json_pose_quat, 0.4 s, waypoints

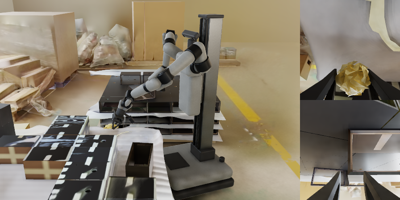R -3 -602 95, 1 -60 -80, 100 2 0, 31. L 516 -39 45, 45 -8 -89, 18 98 0, 42. Camera 852 1648 851, -31 -89 -34, -94 33 0
{"right": {"position": [-0.003, -0.602, 0.095], "rotation": [0.227, 0.665, 0.675, -0.223], "gripper": 0.031}, "left": {"position": [0.516, -0.039, 0.045], "rotation": [0.233, 0.086, 0.968, -0.020], "gripper": 0.042}}

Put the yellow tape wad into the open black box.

{"right": {"gripper": 0.032}, "left": {"position": [0.504, 0.091, 0.132], "rotation": [0.179, -0.110, 0.978, -0.005], "gripper": 0.037}}
